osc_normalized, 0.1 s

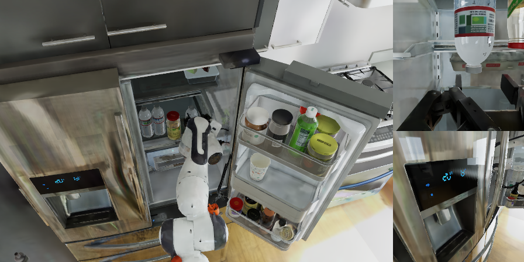R 812 -149 200, 98 7 -16, -7 100 0, 56. Camera -257 52 1235, 67 -13 -73, -20 -98 0

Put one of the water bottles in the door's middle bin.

[0.000, 0.000, 0.000, 0.000, 0.000, 0.000, -0.27]
